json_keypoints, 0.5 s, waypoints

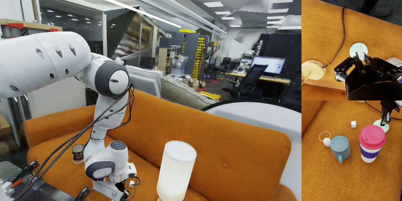R 391 -117 42, 0 1 -100, 1 100 1, 24. Camera -60 -426 791, 88 34 -34, 38 -92 8
{"arm": {"points": [391.7, -118.0, 162.3, 391.1, -139.2, 42.1, 391.7, -94.8, 42.5]}}

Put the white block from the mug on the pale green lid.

{"arm": {"points": [390.2, -119.6, 147.3, 390.1, -129.2, 27.2, 390.3, -109.2, 27.3]}}
